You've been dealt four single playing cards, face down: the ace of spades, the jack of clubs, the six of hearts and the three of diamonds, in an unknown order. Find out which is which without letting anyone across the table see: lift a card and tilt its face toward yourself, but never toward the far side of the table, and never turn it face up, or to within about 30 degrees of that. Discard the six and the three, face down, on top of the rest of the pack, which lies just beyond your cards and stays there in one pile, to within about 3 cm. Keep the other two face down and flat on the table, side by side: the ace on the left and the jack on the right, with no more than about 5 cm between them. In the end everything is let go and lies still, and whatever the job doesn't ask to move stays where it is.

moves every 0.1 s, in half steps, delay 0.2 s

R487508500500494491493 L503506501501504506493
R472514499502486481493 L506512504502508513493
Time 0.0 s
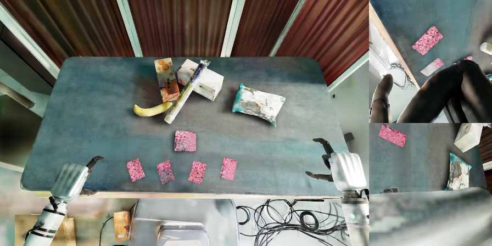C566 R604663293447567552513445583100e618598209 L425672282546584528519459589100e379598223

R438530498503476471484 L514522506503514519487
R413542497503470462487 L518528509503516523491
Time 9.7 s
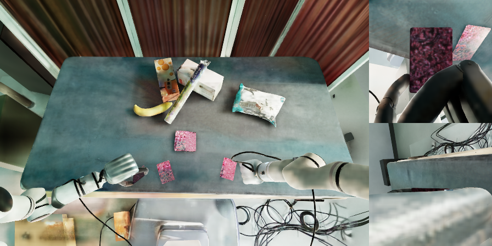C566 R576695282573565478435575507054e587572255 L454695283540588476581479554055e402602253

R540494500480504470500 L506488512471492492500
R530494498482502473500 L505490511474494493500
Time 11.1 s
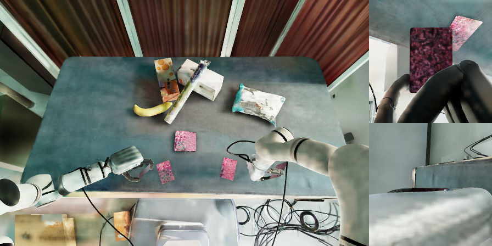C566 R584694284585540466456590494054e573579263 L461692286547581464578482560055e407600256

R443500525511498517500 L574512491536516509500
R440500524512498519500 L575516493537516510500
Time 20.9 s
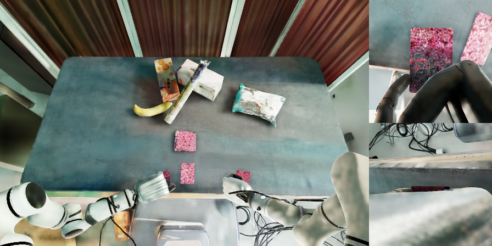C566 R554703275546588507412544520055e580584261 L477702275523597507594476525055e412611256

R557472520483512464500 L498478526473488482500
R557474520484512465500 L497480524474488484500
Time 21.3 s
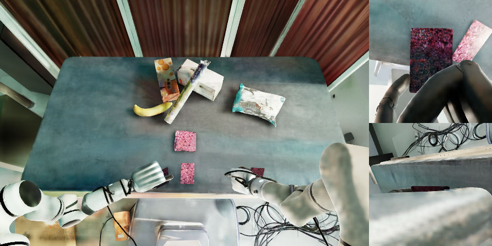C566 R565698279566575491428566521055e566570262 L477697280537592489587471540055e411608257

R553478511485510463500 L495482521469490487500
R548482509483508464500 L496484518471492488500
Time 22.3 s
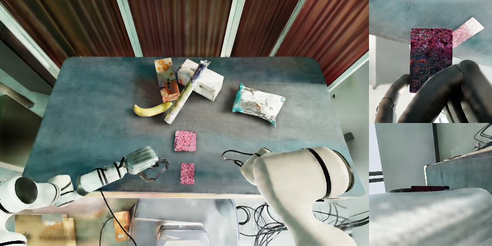C566 R584691283590532470470595511055e544572263 L475691286556572459574478563055e412604258

R469500514505498511500 L497500499505504502500
R439500527511498521500 L495502498509504504500
R407502541516496530500 L493500499512504505500
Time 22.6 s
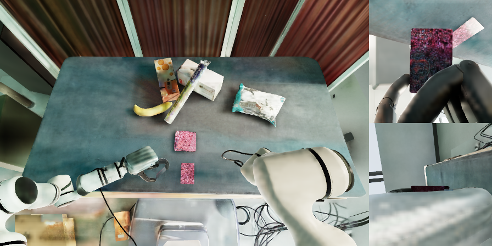C566 R583691283590533470469594511055e544572263 L475691286555573459575478563055e412604258

R392502549517494534500 L493500499512504505500
R383504551518492536500 L489500501514506506500
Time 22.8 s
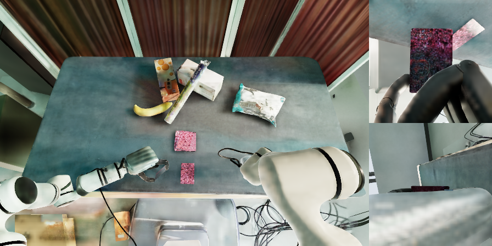C566 R576692286587542472461591515055e545570262 L475691285553575461576477560055e412604258

R384506551520492535500 L486500498515506508500
R385508548519492533500 L484500499518506509500
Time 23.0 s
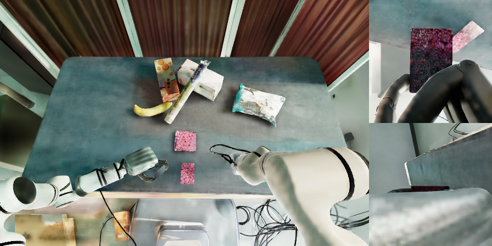C566 R564692291581554478450584519055e547568262 L474691286551578464578476558055e412603258

R385510548519490533500 L484500499517506507500
R385514548521490532500 L483502498517506507500
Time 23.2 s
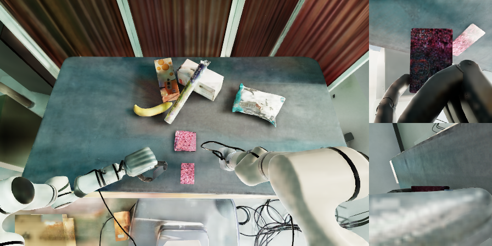C566 R553693296575564484440576523055e547568262 L473692286547582468580475554055e411603258

R389516546521490532500 L481502498518506509500
R390518543522490534500 L481502498515506508500
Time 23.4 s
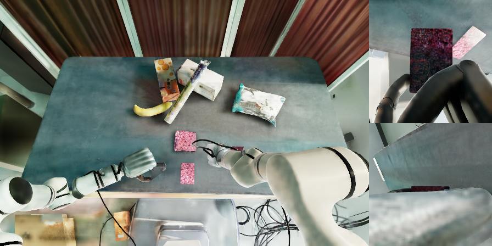C566 R541694301567573491430567526055e546569262 L471692286544585473582474550055e410603257

R394518543522490534500 L481500498515506508500
R405522538523490531500 L481502498517506507500
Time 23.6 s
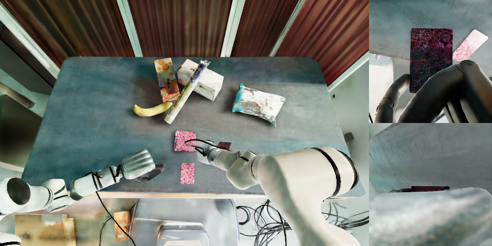C566 R530695306559581499422556529055e545573263 L469692285541588477584473547055e409602257

R408522536523490531500 L481500498517506507500
R420526528523490531500 L481502498518506509500
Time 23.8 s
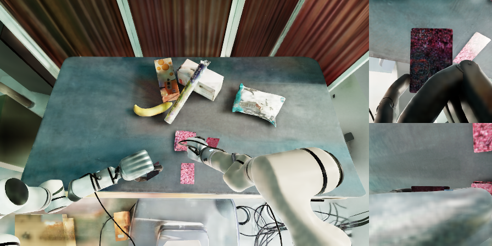C566 R520697310549587508416545530055e544578265 L467693285538591482586473543055e409602257

R428528526525490530500 L481502498517506507500
R440532519525490530500 L483502498515506508500
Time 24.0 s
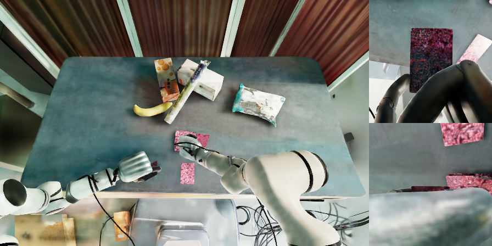C566 R511699314539591517410533530055e544586266 L465693285534593487588473539055e408602256

R447532516525490530500 L484502499518506509500
R465532507521492523500 L487500500517506507500
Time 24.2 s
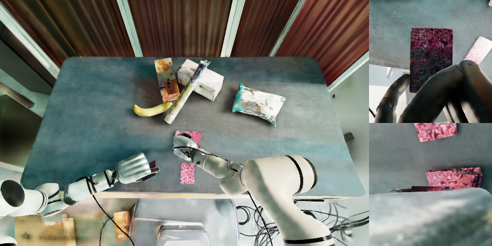C566 R504702317528592527407520529055e546595266 L464693285531595492590473535055e407602256

R476530501515492517500 L487500497515506508500
R488522499506496508500 L490500498514506506500
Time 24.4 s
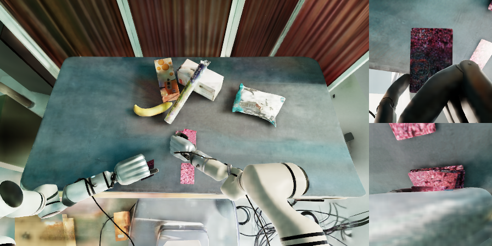C566 R499705320518592536404509527055e548605265 L462694285528596498591474531055e406602255

R495516496 L495498498511504503500
R496506497500500500528 L495500498509504504500
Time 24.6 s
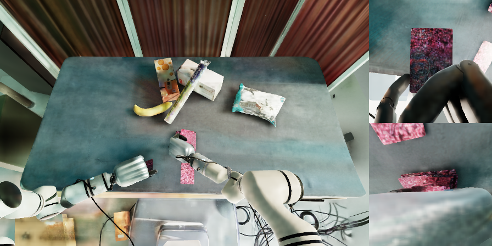C566 R498707320513591540403503526055e549612263 L461694285525597503593475528055e406602255

R499502498500500500528 L496500497509504504500
R499492498500500500515 L514500497509504504500
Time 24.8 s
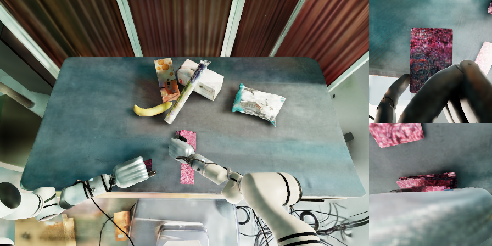C566 R497708320513590541403502525056e549614263 L460694285524597507593475525055e405602255

R499484498500500500505 L533500499506504504500
R540462486 L546500499505504502500
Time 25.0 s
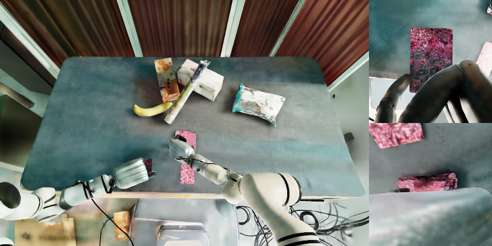C566 R497708319513591540403503525068e549614263 L460694285522597510594476523055e406602255

R582448471 L546500499504506500500
R610454464 L579506495508508503500
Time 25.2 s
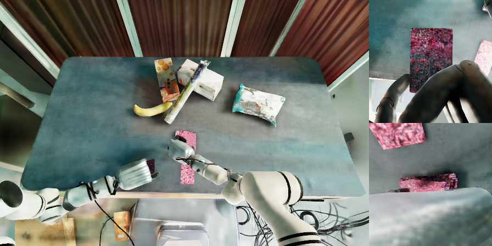C566 R498706318513591540403503525069e550611264 L464694285521597512595477521055e407602256

R612464460 L611508497515512508500
R615476457 L631514489513514507500
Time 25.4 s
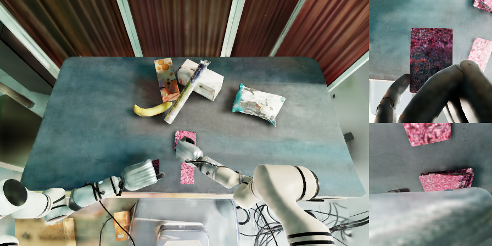C566 R508702315513591540403503525069e556606265 L469694285520597514596477518055e409603257

R617478456 L628520490512512510500
R616484454 L625526490514510513500
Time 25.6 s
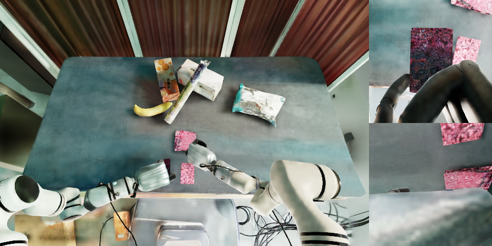C566 R519699310513591540403503525069e563603265 L481695285518596520597479512055e415604259

R616486454 L627530489514510513500
R617490451 L621542487516512519500
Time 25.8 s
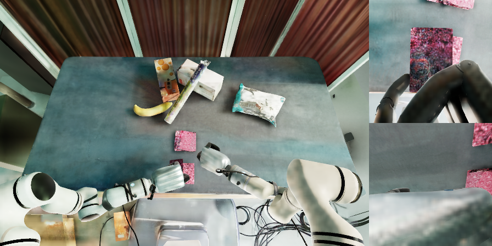C566 R531697306513590541403502525069e571601264 L493697285514596525598483507055e422606261

R617492451 L618552489523512522500
R598496459 L586554487517510520500
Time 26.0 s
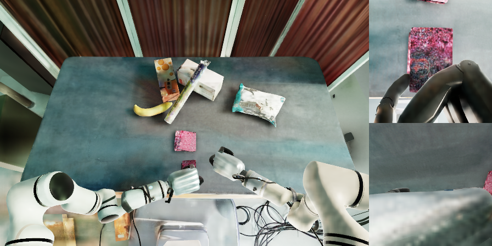C566 R542696301513590541403502525069e579601261 L505701284510595531599489502055e431609262

R577496467 L554552486513506516500
R540496482 L521534496507502510500
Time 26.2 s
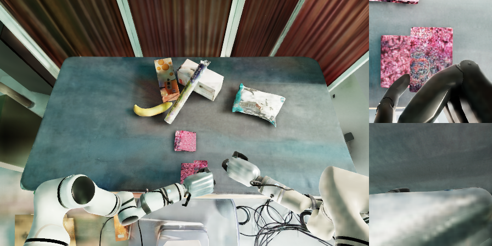C566 R553695296513591540403503526069e585601258 L516706284504592538600497497055e440613261

R514498493 L509520495
L501506502500500500529
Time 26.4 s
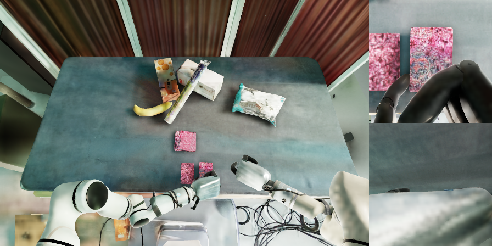C566 R560695293513591540403503526069e589602256 L520711283500591542600502496055e445616260

L500500500500500500529
L499492498500500500515
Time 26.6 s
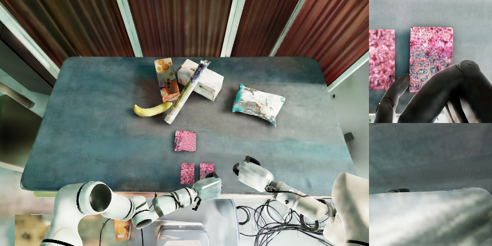C566 R561695293513591540403503526069e590602255 L521712283499591542600503496056e446617259

L500484500500500500505
L461460502
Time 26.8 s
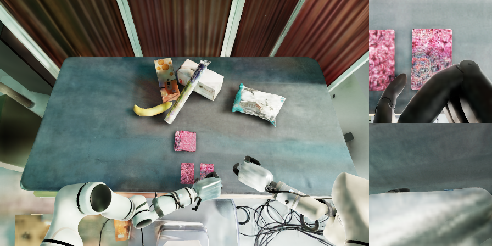C566 R561695293513591540403503526069e590602255 L521712282499591542600503496069e446617259

L421438500
L390444505
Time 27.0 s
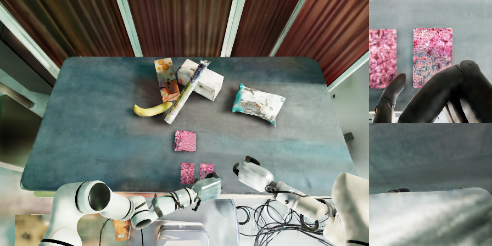C566 R561695293513591540403503526069e590602255 L519710282499591542600503495070e444615260

L385456503e409450506
L379468501e409458497
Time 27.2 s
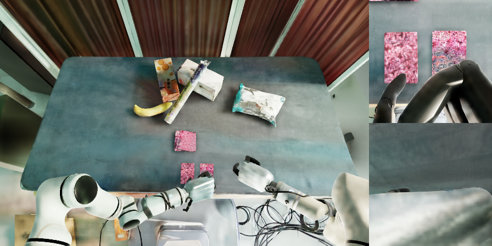C566 R561695293513590541403502526069e590602255 L511704282500591542600503495070e438610262

L378470500
L377476501
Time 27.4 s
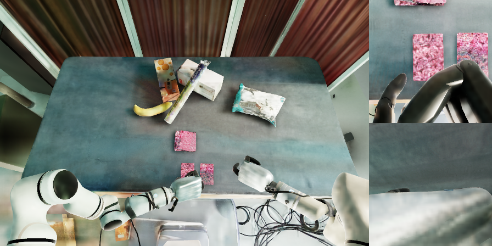C566 R561695293513590541403502526069e590602255 L499700282500591542600503495070e429605263

L377480501
L397486501
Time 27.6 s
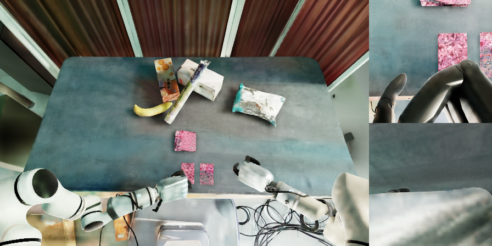C566 R561695293513590541403502526069e590602255 L487697281500591542600502495070e421601262

L416490503
L456494502
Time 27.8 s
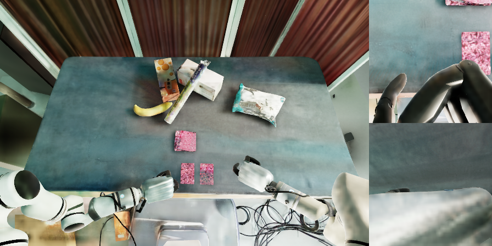C566 R561695293513590541403502526069e590602255 L475696281500591541600502496070e415599260

L483498502
hold
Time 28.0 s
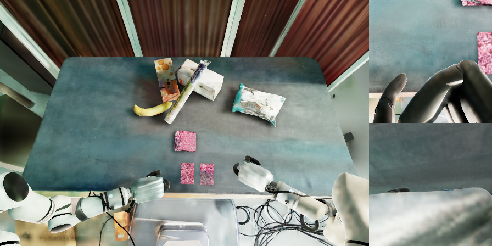C566 R561695293513590541403502526069e590602255 L468695281499591542600503496070e411597259

hold
hold
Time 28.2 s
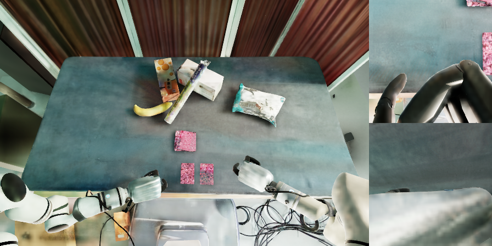C566 R561695293513590541403502526069e590602255 L467695281499591542600503496070e411597258

hold
hold
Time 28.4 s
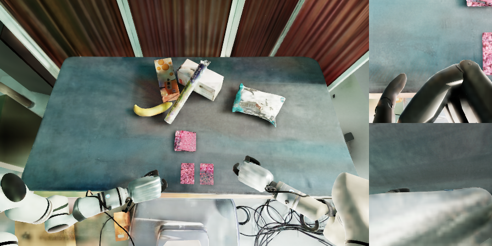C566 R561695293513590541403502526069e590602255 L467695281499591542600503496070e411597258

hold
hold
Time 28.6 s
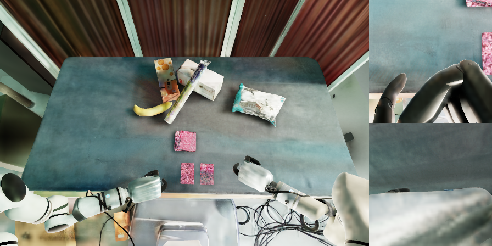C566 R561695293513590541403502526069e590602255 L467695281499591542600503496070e411597258

hold
hold
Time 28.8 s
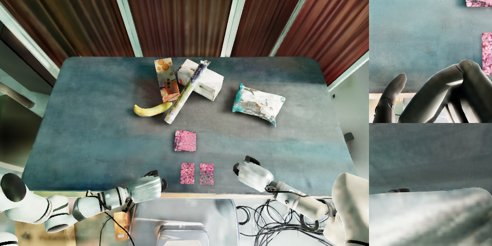C566 R561695293513590541403502526069e590602255 L467695281499591542600503496070e411597258

hold
hold
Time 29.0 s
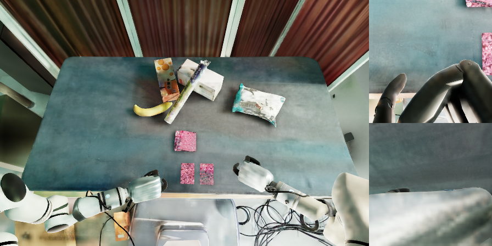C566 R561695293513590541403502526069e590602255 L467695281499591542600503496070e411597258

hold
hold
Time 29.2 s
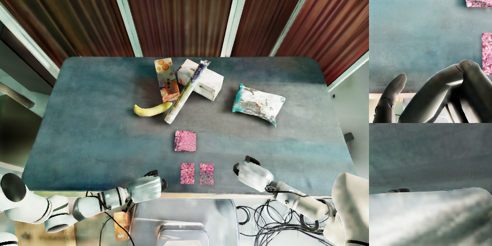C566 R561695293513590541403502526069e590602255 L467695281499591542600503496070e411597258

done
